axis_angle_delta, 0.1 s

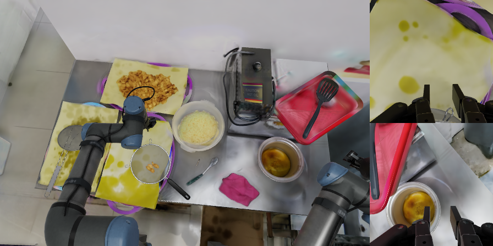R 429 -629 401, 40 -3 -92, -56 -80 -21, 27. L 560 195 157, 3 3 -100, 43 -90 -1, 30. Camera 164 -45 1307, 37 4 -93, 10 -100 0

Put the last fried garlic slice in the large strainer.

right position: 0.0 0.0 0.0; gripper: 2.7
left position: 7.7 2.6 -2.3; rotation: -0.29 0.65 0.71 1.3; gripper: 3.0
